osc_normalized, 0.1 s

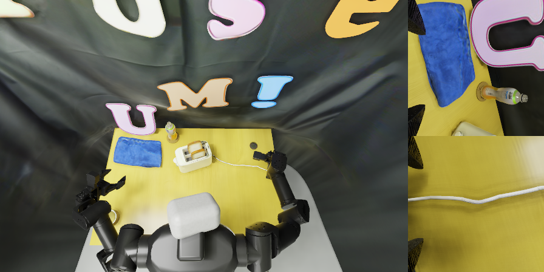R 437 -483 28, 0 -10 -99, 94 -33 3, 92. L 374 439 229, 74 -32 -60, -39 -92 1, 92. Camera 50 -35 1367, 43 -1 -90, -1 -100 0

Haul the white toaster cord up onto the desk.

[-0.028, -0.074, -0.011, -0.033, 0.021, 0.005, -1.00, 0.000, 0.000, 0.000, 0.000, 0.000, 0.000, -1.00]
